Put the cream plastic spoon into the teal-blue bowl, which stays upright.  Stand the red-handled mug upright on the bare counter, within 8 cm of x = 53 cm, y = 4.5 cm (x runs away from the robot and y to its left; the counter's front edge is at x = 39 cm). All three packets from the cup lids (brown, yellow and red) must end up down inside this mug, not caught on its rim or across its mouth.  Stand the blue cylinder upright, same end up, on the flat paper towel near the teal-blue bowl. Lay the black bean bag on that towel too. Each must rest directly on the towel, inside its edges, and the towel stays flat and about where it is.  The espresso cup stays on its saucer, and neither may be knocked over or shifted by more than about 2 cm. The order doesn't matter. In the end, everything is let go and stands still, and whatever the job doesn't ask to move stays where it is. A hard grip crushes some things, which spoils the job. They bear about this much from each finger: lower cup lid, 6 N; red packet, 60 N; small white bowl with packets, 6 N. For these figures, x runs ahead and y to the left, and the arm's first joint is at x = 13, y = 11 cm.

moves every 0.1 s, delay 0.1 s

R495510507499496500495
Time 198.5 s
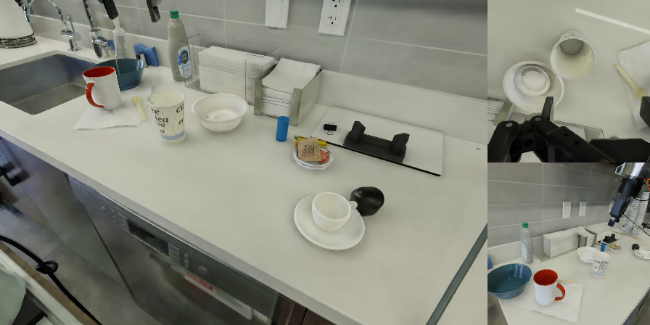C540 R448530392505598517404500526088e392443275

R490520515498493500495
R483536527497487500486
R479548537496482499490
R477556543495479499482
R476559546494478500491
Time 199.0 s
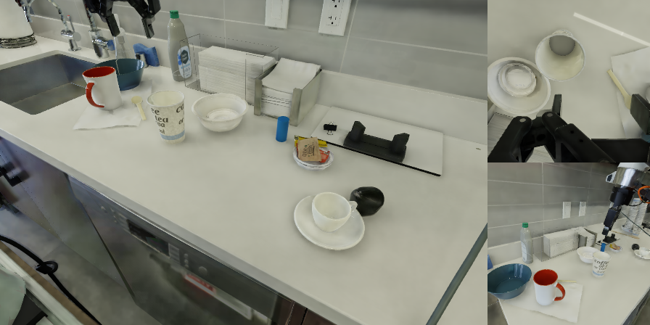C540 R442540398504599514401501515072e395442282

R477559549494477500482
R478557551494477500491
R479556553494477500482
R479556553494477499491
R480556553495477499477
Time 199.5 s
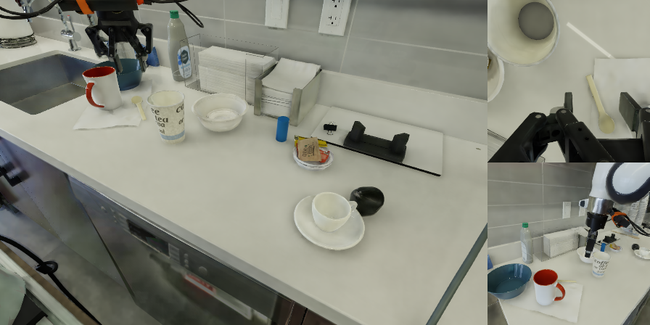C540 R430562412500600507401501488048e403443305

R480556553495477499486
R483549548496479499487
R487543543496482499500
R494527532498487499500
R500513522500492499500
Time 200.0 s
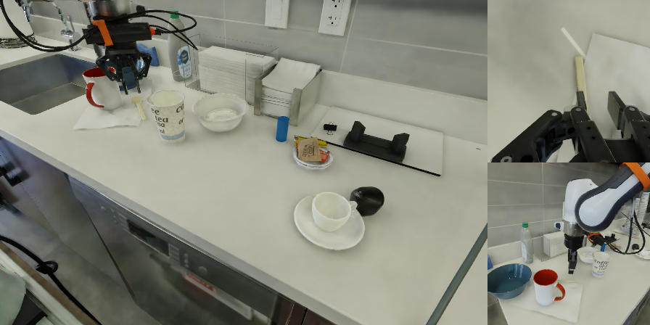C540 R422581426499600500406499465029e407450327

R503502514501495499500
R504496509501497499500
R504495507501497499500
R504496505501497499500
R503498503
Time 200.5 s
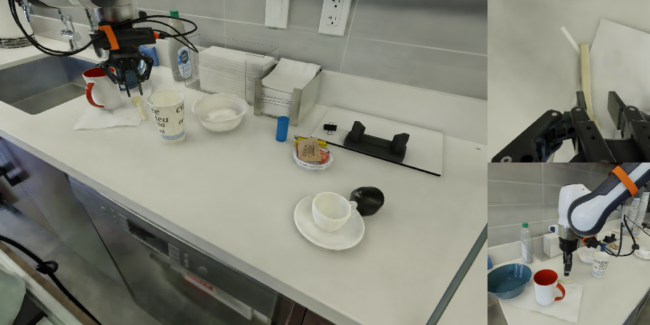C540 R421584430500600500408499461029e408453331

R502499502
hold
hold
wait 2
R501511499499499500500
R501520499499498500500
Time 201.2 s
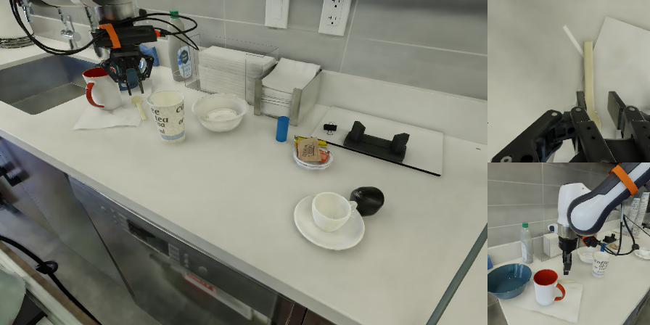C540 R422583431500600500409500459029e409454332

R501527499500497500500
R500531501501497500500
R500530501
R500528501
R500518500
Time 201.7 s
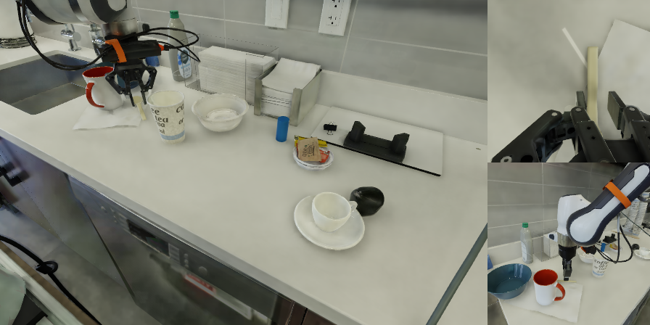C540 R422593430500600499410500456029e410456336

R500510500
R501503501
hold
R501498501
hold
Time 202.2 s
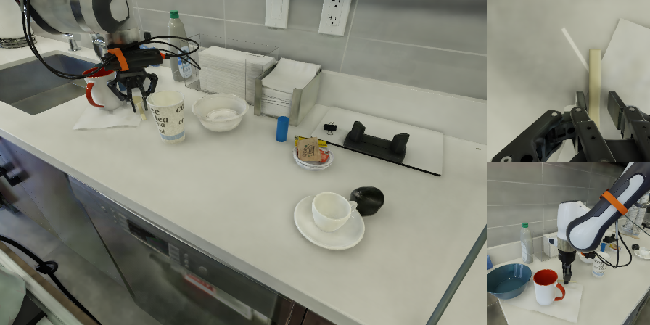C540 R422596430500600499410499456029e410458338

R501499500501500500470
R501499499500500500470
R501499498500500500472
R500499498500500500482
R500499498500500500489
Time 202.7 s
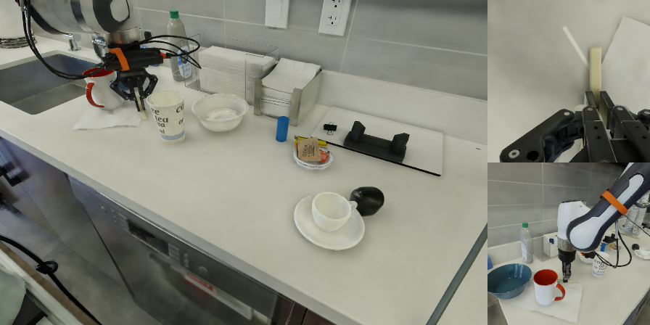C540 R422596431500600500410500456011e410458338

R499500498500500500489
R499487499500500500489
R499475499
R499464499
R498456497
R497465495
R496477494
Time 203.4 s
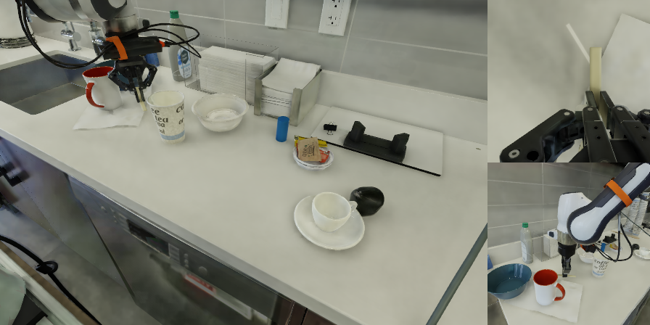C540 R423587432502600502410502456011e409455334

R495490494497500502490
R494497494497500502490
R494500494497501502490
R494499495497501502490
R494499497
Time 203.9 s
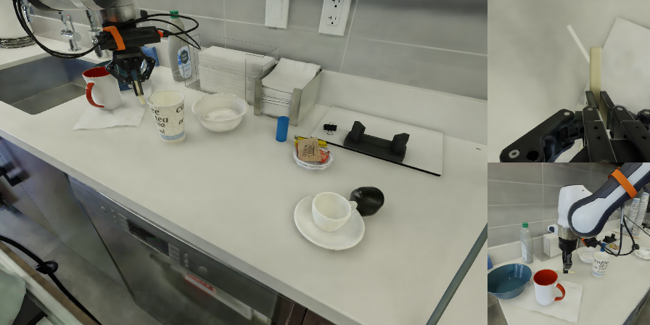C540 R423584431501600500410501456011e409454332

R496498499
R498497501
R500497501
R501498501
hold
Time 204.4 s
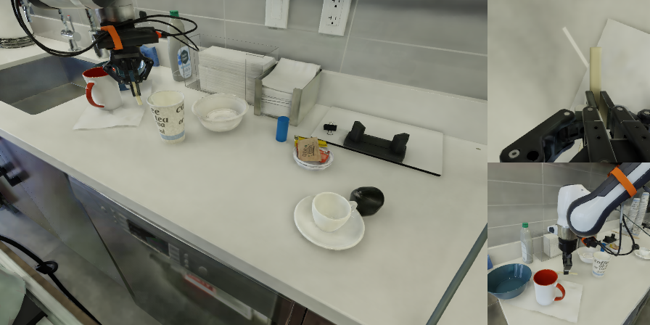C540 R422584430500600499410500456011e409454332

hold
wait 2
R499486507502500501490
R499471513503500502490
R494458528505500502490
R489451541506500503490
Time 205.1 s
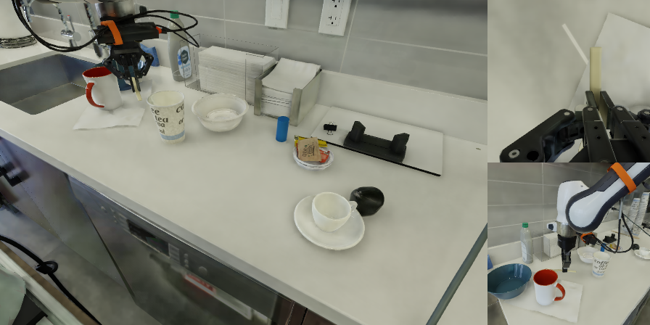C540 R421578434499600502410500456011e408453332

R480460553506499503490
R474473562506499503490
R469487567506500503490
R466497571505501504490
R459503571505502504490
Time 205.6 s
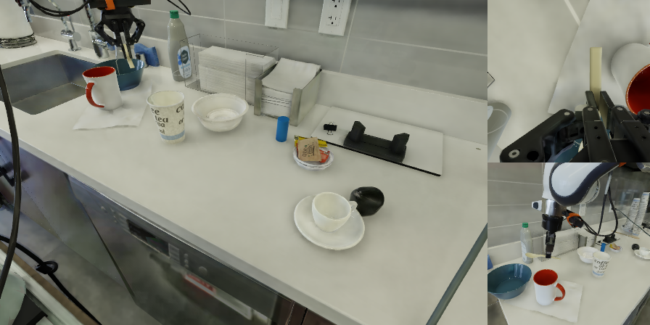C540 R412563453494599511411500454011e407455335

R454505570505503504490
R452509564505503503490
R451513558505503503490
R464527544504503502490
R477539533504503502490
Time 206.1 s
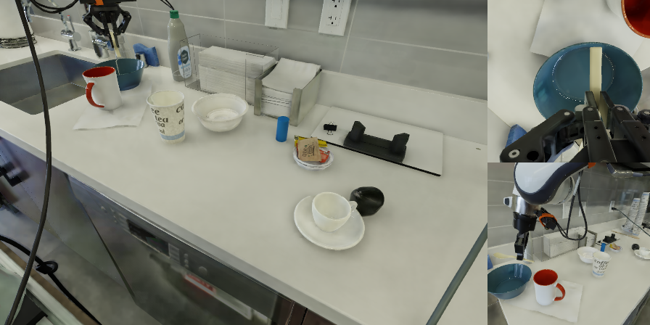C540 R396562471490598517412499453011e406463345

R490548523505504501490
R497552517505504501490
R499549512504504501490
R499545508503503500490
R500541506503503500490
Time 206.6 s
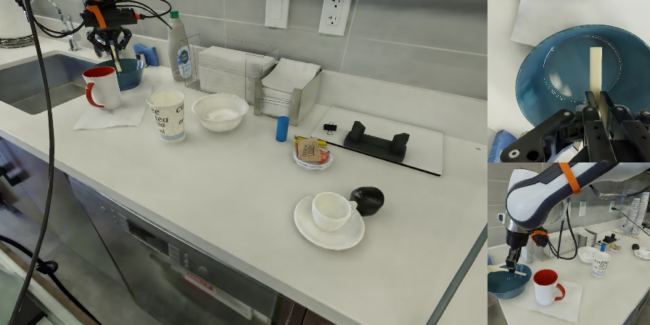C540 R392577477487597520411498454011e406471352

R500538504503503499490
R501529504503502499490
R501520503502502499490
R501512503502502499490
R501508504502502499490
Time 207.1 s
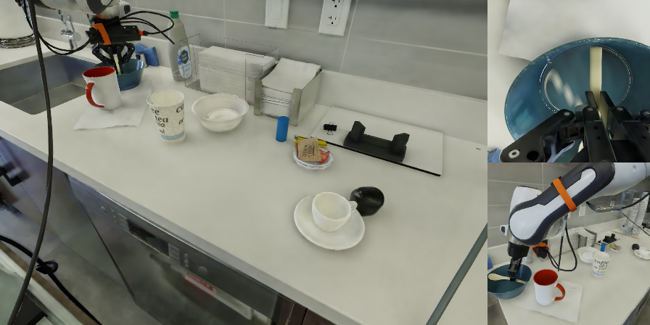C540 R392586477487597520411497455011e406475355

R501508504503502499490
R501508504503502499490
R500508502502502499524
R500507501501501499524
R500504500500501499524
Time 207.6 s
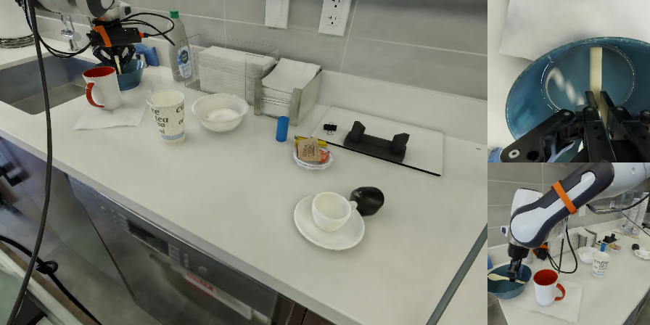C540 R392587478487597522411498455015e406475355

R500501501500501498516
R500500500500500498507
hold
hold
hold
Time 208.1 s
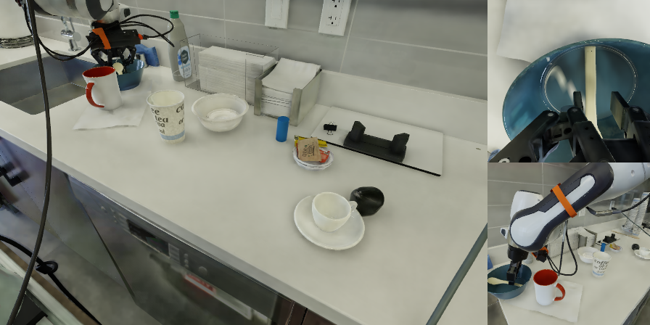C540 R392588478488597523410499456035e406475356

R502499500
hold
hold
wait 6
R500485500
R500471500499501500500
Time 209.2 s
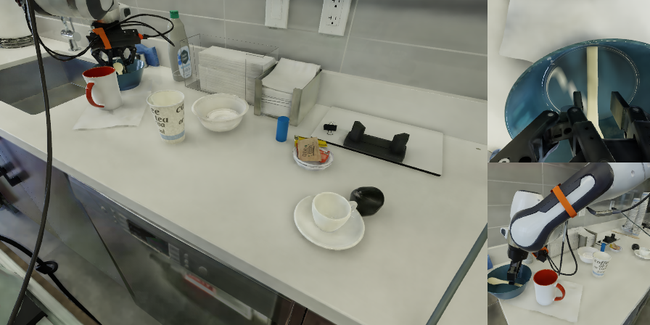C540 R392588478489597523410500456035e405475355

R497457486496503499500
R495449471492505498500
R492447455490507497500
R491450442488508496500
R491456432488508496500
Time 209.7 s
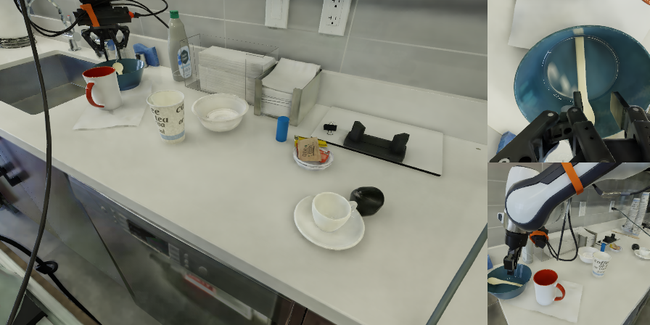C540 R390570473492598518408499461035e403466348

R492460427488508496500
R492476423488508495500
R492490419488508495500
R492508425489507496500
R494520433490507496500
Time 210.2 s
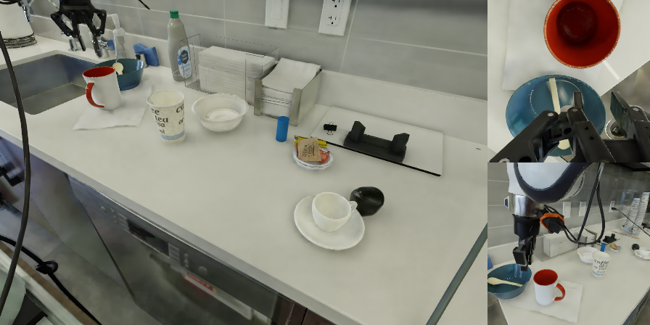C540 R386560450498600506404499471035e400455335

R498518453493505497500
R500512470496503498500
R501505484
R501501491
R500500494
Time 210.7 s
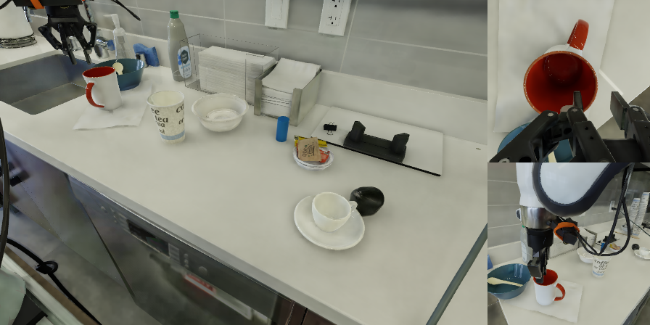C540 R385565439500600500403500475035e398452330

R499500495
R499500496
R499500498
hold
hold
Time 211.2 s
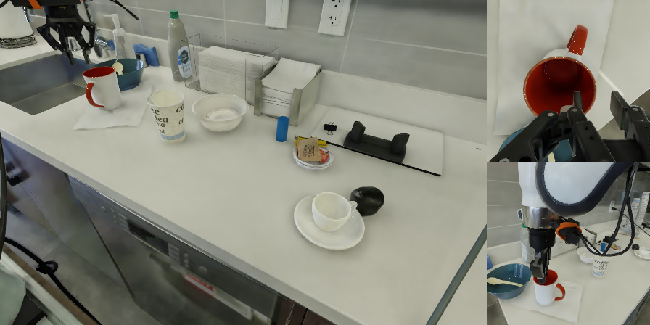C540 R385565438500600500403500475035e398451329

hold
hold
hold
R500510500
R500519499
R500527499
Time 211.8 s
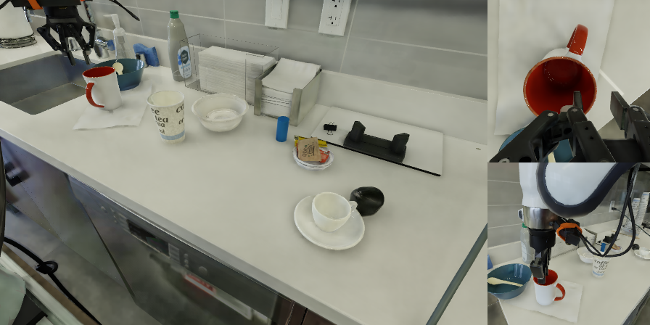C540 R386566438500600500403500475035e398451329

R500531500
R499532502
R499530504
R499522505
R500514505
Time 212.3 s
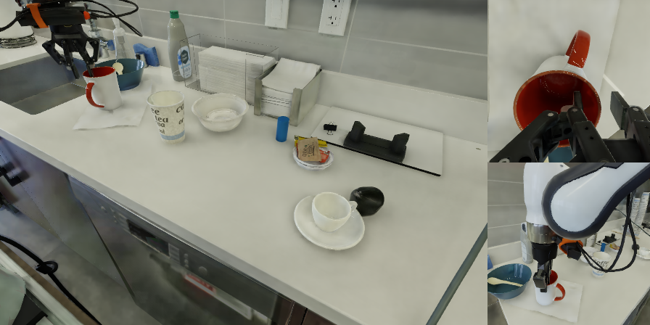C540 R385575436500600500403500475035e398452331

R500507505
R500504505
R500503505
R500503504
R500503504499499500465
R500503504499499500465
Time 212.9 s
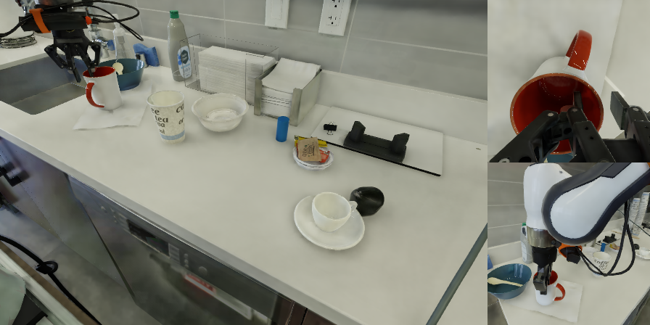C540 R386577437500600500403500475034e398453333

R499502504499500501467
R499501503499500501477
R500500501499500501486
R500500499499500500493
R500500497499500500493
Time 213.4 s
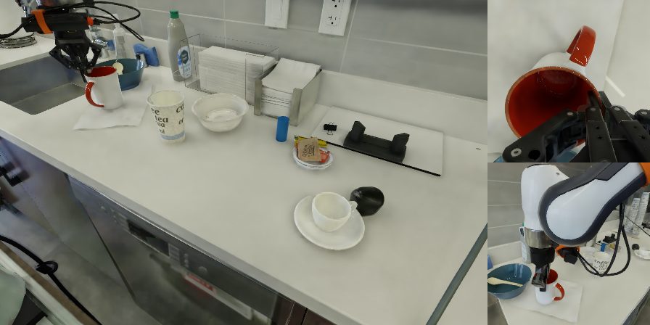C540 R385577438500600500403500475006e399454334

R500500497499500500493
R500489497
R500478498
R500467499
R499457500
